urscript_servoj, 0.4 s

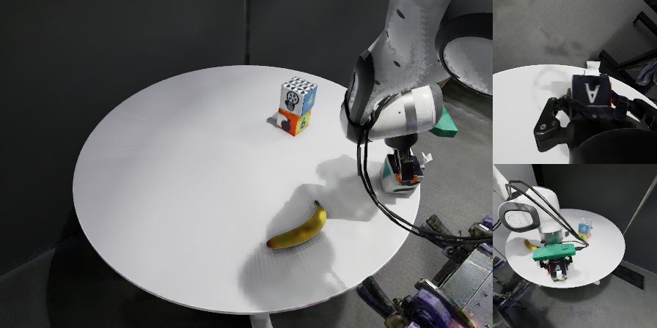R joints 31 55 -44 -126 43 149 -87, 421 -227 52, -25 -23 -94, -69 72 0, 82. Camera 215 473 679, 55 -45 -70, -64 -77 1
servoj([0.5423, 0.9678, -0.7693, -2.2066, 0.7568, 2.6021, -1.5226])
rq_move(5)

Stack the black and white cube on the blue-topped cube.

servoj([0.5451, 0.9764, -0.7721, -2.1977, 0.7563, 2.5981, -1.5198])
rq_move(174)
